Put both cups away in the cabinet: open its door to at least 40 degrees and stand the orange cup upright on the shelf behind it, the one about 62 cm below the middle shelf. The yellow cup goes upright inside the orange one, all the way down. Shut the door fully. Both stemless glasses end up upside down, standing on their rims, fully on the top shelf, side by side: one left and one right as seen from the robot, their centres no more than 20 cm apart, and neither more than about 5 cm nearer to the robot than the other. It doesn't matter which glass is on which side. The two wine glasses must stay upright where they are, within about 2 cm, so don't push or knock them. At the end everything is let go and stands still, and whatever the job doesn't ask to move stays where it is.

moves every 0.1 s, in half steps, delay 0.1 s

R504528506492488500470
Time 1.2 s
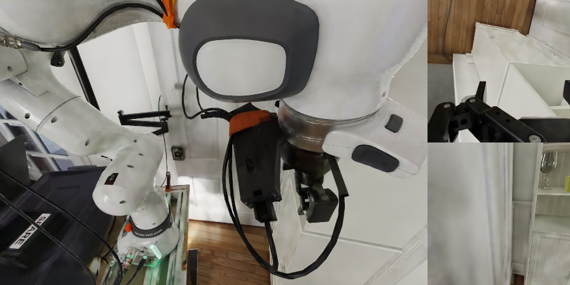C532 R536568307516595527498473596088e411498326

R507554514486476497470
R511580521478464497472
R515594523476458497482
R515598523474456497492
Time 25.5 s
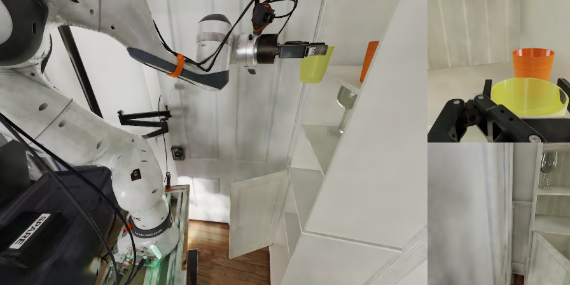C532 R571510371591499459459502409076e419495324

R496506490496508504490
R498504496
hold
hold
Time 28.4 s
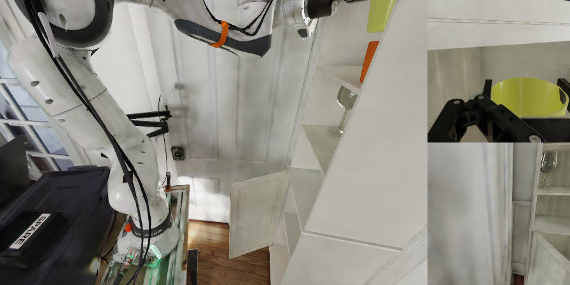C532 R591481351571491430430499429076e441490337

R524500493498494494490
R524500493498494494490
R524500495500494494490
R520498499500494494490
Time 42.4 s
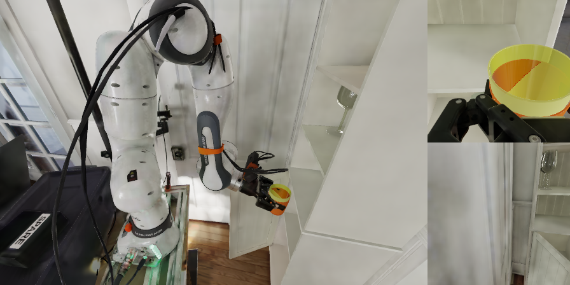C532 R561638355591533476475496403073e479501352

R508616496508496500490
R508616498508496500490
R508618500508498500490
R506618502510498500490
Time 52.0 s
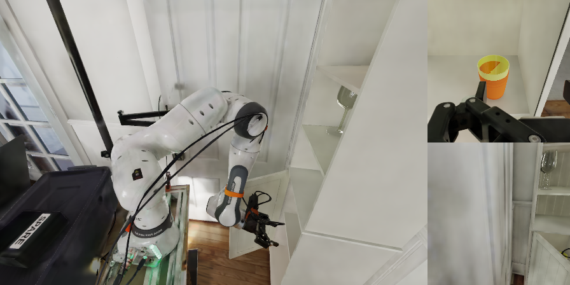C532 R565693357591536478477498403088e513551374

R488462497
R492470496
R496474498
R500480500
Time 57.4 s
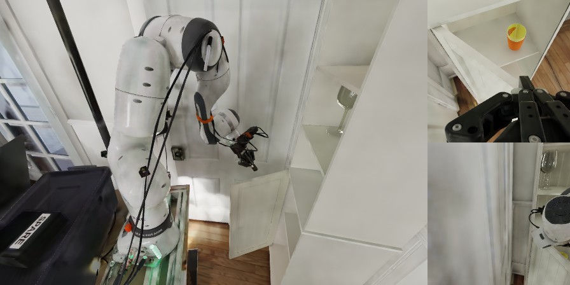C532 R545645413557573463443502418000e478506368

R488576543498504506500
R493592526
R500598510
R506596500
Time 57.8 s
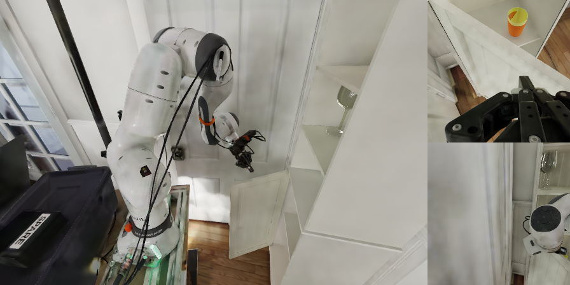C532 R542656417553575461442499419000e484512373

R515576485498496494500
R519554473500494494500
R522530463502492494500
R520512455504490496500
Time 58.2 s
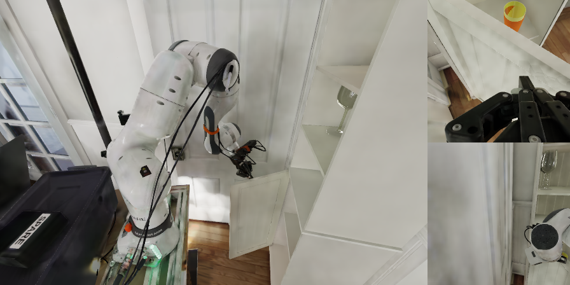C532 R546667411555573460443498418000e489518376

R519500445502488496500
R519496431502488496500
R524490419502486496500
R528486413502482496500
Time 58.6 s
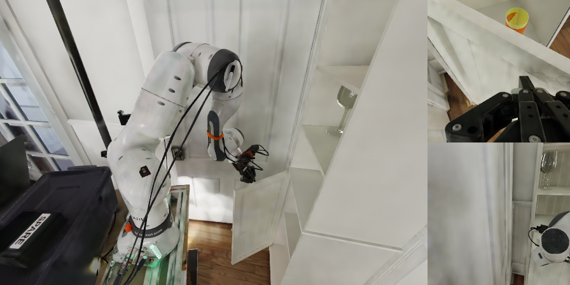C532 R550669404558572462447498415000e491518375

R532484411500480494500e488468467
R536482414500480494500e490470467
R540482418500480494500
R542482426502480496500
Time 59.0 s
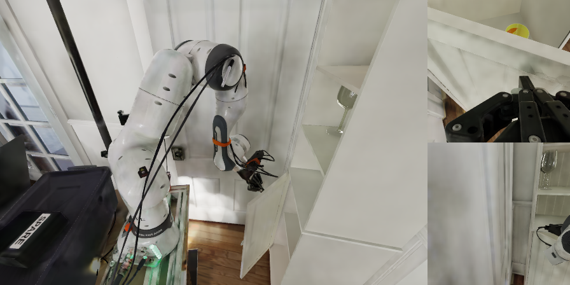C532 R557669391564569467455498411000e492517371

R547484432502480496500
R553484434502480496500
R559484441502480496500
R561486447502482496500
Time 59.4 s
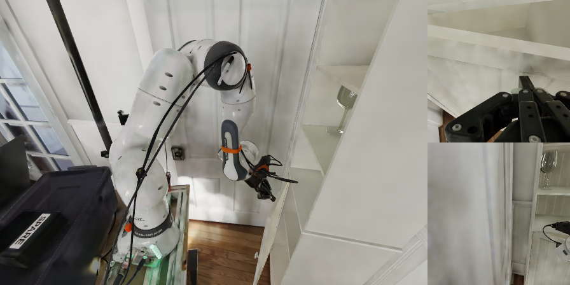C532 R567668381569566473464499407000e494516367

R542488466502486498500
R541490478502488498500
R541494490504488500500
R542496494504488500500
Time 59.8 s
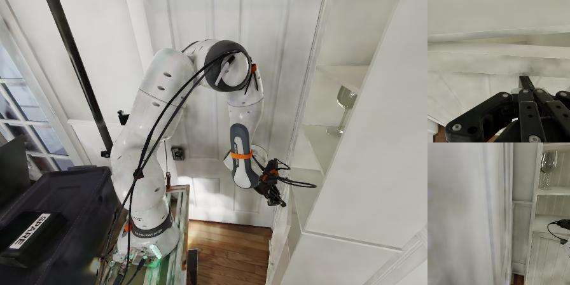C532 R574667374573564476470498405000e497516364

R534500496504490500500
R532502496504492500500
R526506499504492502500
R524506501504494502500
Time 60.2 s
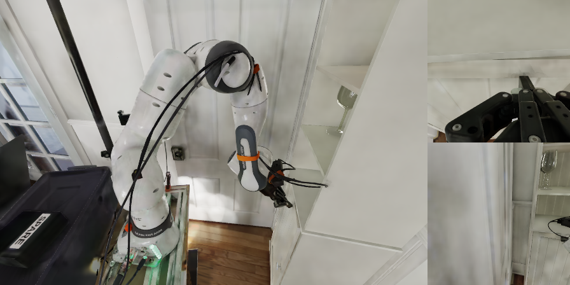C532 R579666372574563478473498404000e498517362

R522506501504494502500
R520506501504494502500
R520506501504494502500
R522504499504494502500
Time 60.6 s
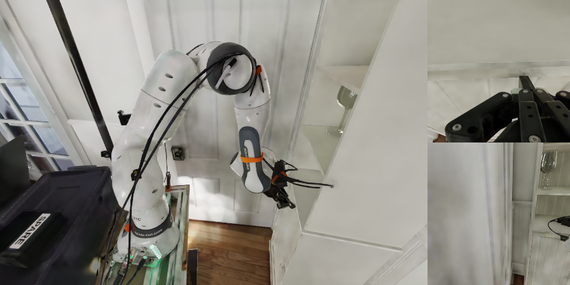C532 R581666372575563480475498403000e499518362

R524502499504496502500
R524500499
R524498499
R524498499
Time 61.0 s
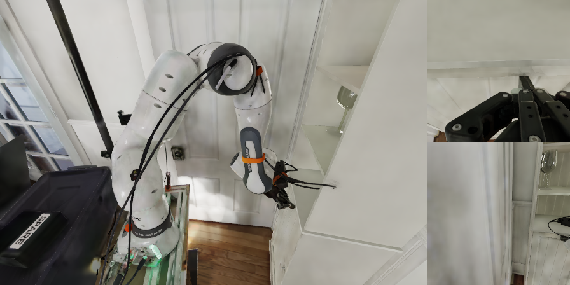C532 R581667372574564481476499403000e499518362

R524498497
R524498497
R524498497
R524498497
R524498497
R502482504502498496500
R478466509502498494500
R455444514500498492540
R431422519501498488540
R433382513497500480540
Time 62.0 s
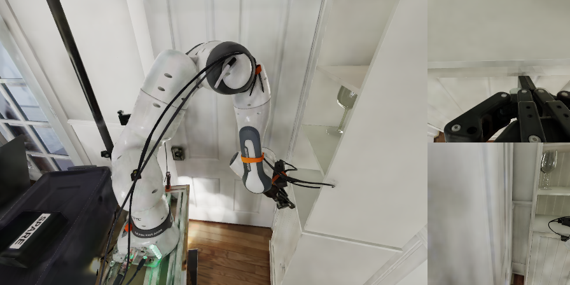C532 R579664373575563481476498403012e496515361

R442348505495502472540
R458324494494504468540
R466362490495502476540
R471360485493502476540
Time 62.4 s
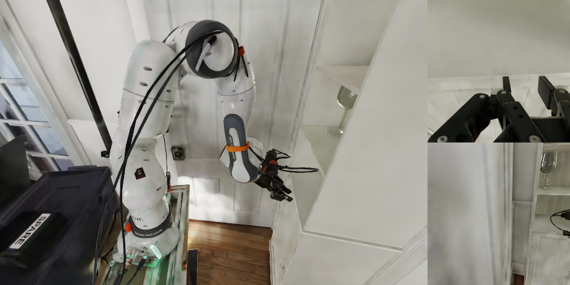C532 R576645374583551478474500403047e485506359

R475354481491504474540
R477340479489506469532
R477328483490504467523
R475322485490504467514
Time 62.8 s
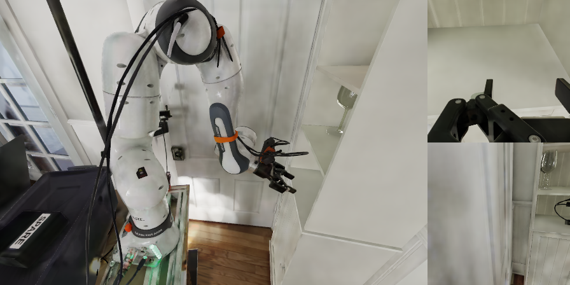C532 R576625371589537473471500404083e473498352

R473320483490504467505
R473322483490504465500
R483326479490504467500
R495334478489504471500
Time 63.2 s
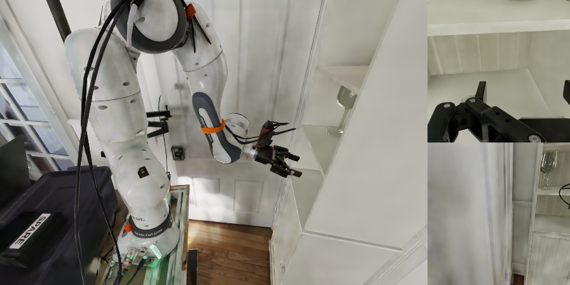C532 R577600368593519468468500405088e461493344

R523348471493502478500
R548360466495500484500
R572372459497500488500
R592378460496498492500
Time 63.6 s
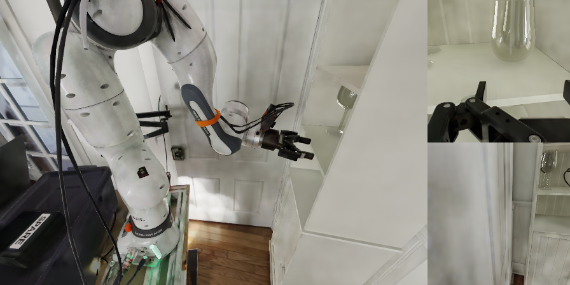C532 R585576362594506465465501406088e453491337

R594394468496496496500
R591406476496494498500
R560440491498494500500
R534468504500494502500
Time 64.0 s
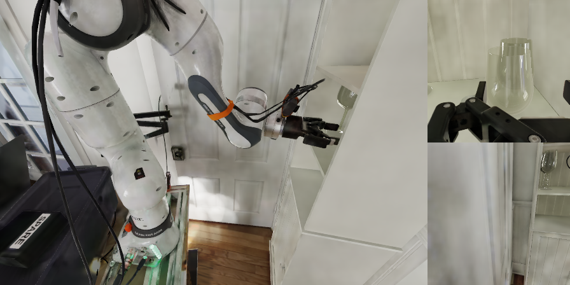C532 R596563357593502464464501407088e452491335

R513492513500494504500
R505502516500492504500
R503504514500494504500
R503504514500494504500
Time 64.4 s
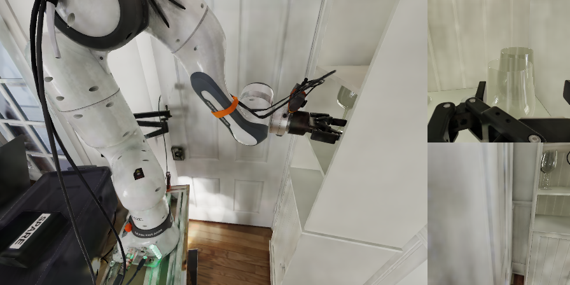C532 R597562357594502465465501406088e452491335

R504502510
R504500506
R504498504
R502498502
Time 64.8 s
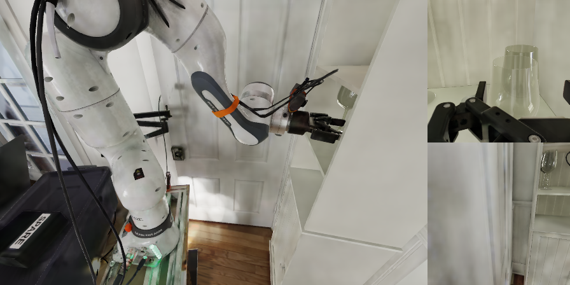C532 R598562358594504467467500406088e452491335

hold
hold
hold
R526504497
R554506493
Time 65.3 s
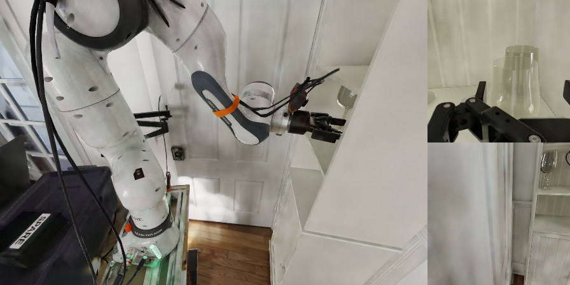C532 R598562358594504467467500406088e453491335

R577508484
R591510478
R595508476
R597506475
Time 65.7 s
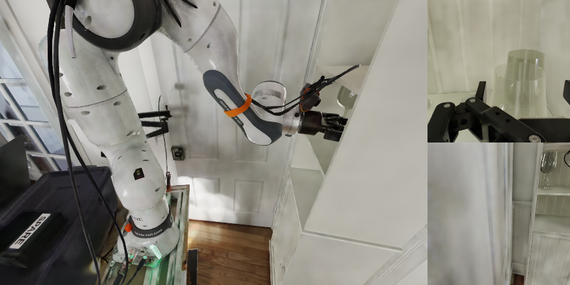C532 R609562355594503467467498406088e459492337

R585512478
R575520482
R547538486
R523552489
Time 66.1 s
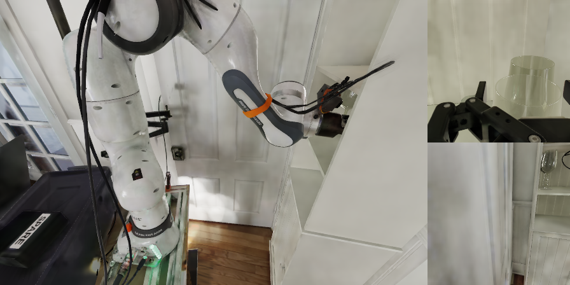C532 R619563352594503467467498406088e466494341

R508546492
R502528496
R500512496
R500502496504500496500
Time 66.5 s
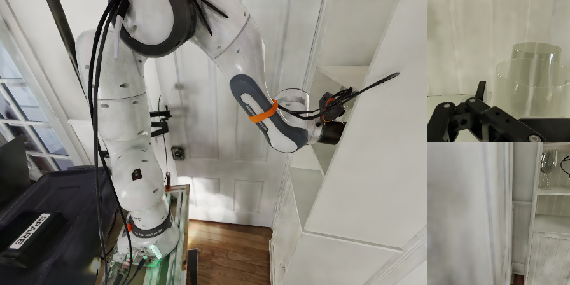C532 R620569352594505467467497406088e470495342

R500500496504500494500
R500500494504500496500
R498500494
hold
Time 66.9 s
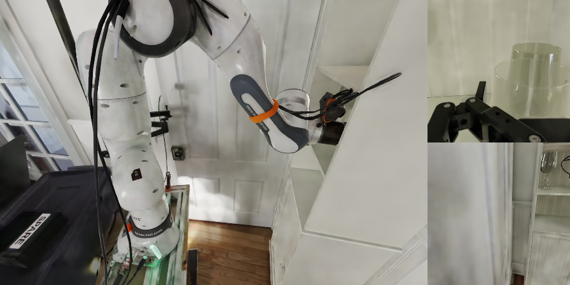C532 R620568351594504467467499405088e470495342

R498502502500502498460
R498502504500500498460
R498502502500500498460
R498502500500500500460
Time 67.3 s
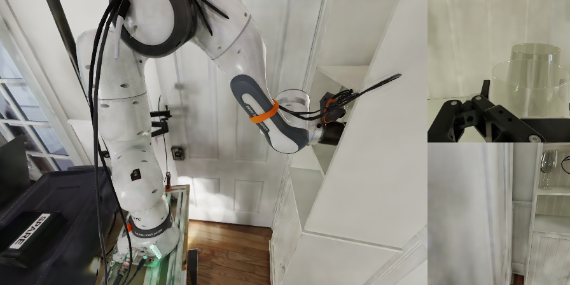C532 R620568351594503467467500405080e470495342

R498502498500500500460
R498502498500500500460
R474488503502502500490
R450472506504502498490
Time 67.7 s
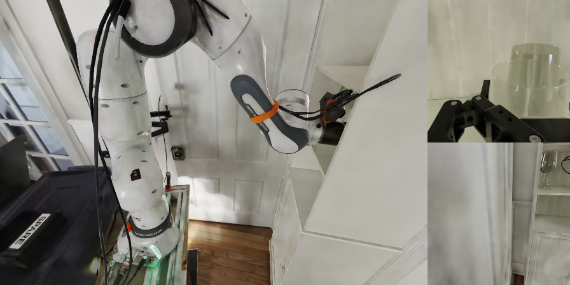C532 R620568351594503467467500405080e469494342

R425464512512502497490
R405456516520502495490
R395452519528502491490
R391450521533502488490
